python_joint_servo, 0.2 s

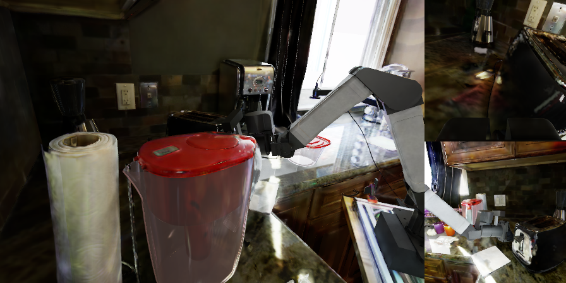R joints 0 120 67 37 7 -10, 570 -32 76, 96 -13 -25, -8 -98 20, 0. Camera 343 607 401, 31 -88 -37, -93 -35 4
arm.servo_j([-0.006, 2.086, 1.177, 0.654, 0.127, -0.176])
arm.gripper.move(0.000)

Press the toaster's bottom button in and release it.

arm.servo_j([-0.008, 2.083, 1.170, 0.646, 0.131, -0.178])
